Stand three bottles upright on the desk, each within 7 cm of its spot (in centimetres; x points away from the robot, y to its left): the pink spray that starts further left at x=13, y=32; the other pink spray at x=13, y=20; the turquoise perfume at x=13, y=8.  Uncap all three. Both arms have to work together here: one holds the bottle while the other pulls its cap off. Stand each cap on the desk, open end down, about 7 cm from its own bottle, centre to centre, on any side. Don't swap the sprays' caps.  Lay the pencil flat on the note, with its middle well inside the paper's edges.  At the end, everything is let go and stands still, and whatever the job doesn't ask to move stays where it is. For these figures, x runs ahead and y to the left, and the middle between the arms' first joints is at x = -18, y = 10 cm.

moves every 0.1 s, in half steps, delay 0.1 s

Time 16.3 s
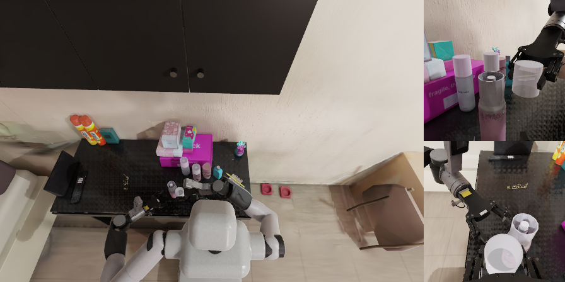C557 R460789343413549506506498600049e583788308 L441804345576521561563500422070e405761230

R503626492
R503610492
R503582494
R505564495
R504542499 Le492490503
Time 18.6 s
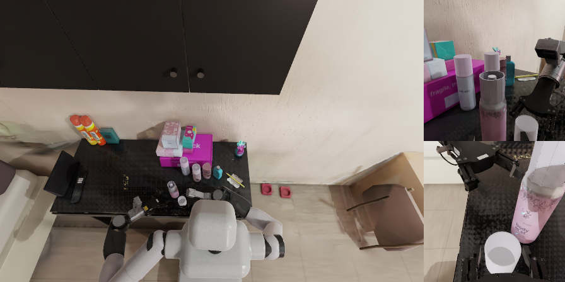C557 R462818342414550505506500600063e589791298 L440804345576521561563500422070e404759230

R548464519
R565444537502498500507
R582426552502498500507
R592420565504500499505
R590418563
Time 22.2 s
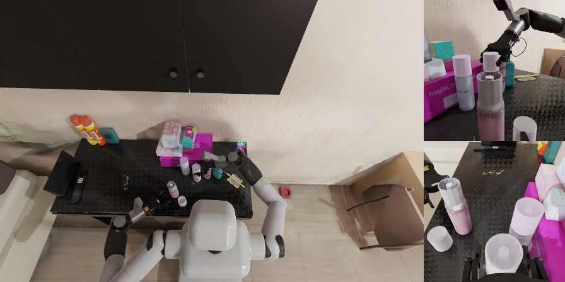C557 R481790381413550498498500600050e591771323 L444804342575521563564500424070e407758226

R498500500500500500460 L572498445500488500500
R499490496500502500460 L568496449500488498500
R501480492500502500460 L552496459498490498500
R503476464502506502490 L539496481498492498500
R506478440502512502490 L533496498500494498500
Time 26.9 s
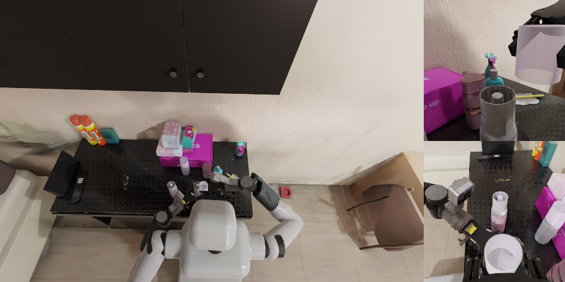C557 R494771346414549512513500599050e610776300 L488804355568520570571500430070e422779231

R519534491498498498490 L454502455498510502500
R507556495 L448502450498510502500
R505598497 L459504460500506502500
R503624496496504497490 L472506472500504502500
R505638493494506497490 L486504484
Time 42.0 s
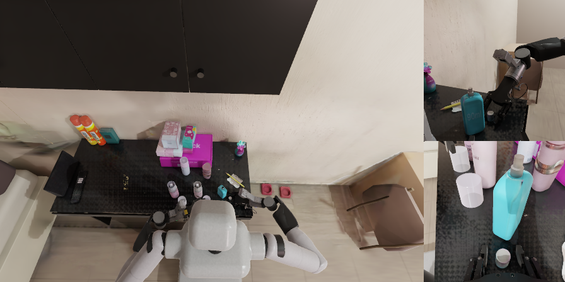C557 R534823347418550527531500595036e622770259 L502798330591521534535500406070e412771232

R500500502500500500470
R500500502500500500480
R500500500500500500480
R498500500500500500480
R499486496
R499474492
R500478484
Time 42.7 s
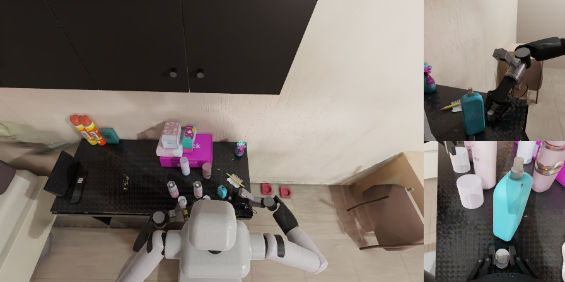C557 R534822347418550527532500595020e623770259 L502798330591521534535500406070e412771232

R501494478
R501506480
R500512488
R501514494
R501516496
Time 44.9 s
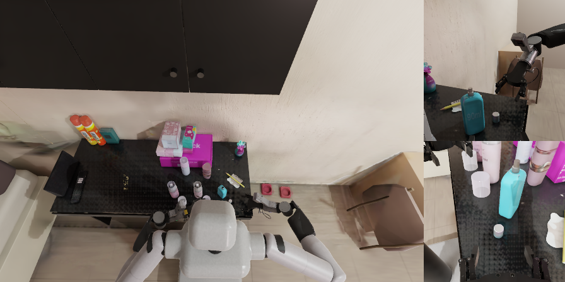C557 R552813338418551528532500595069e628753247 L502798330591521534535500406070e412771232

hold
hold
hold
hold
hold
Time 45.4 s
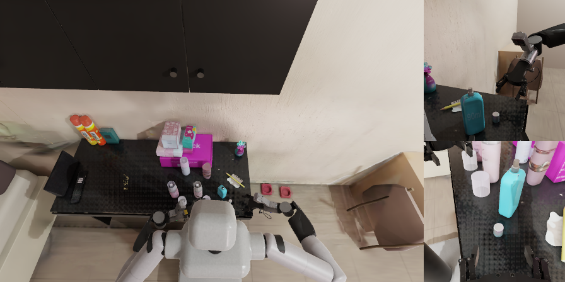C557 R552812338418550528532500595069e628753247 L502798330591521534535500406070e412771232

hold
hold
hold
hold
hold
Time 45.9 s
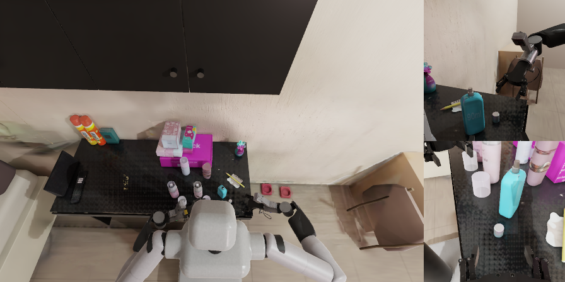C557 R552812338418550528532500595069e628753247 L502798330591521534535500406070e412771232

hold
hold
hold
hold
hold
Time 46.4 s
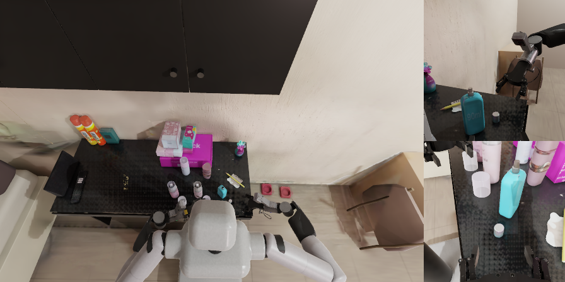C557 R552812338418550528532500595069e628753247 L502798330591521534535500406070e412771232

done
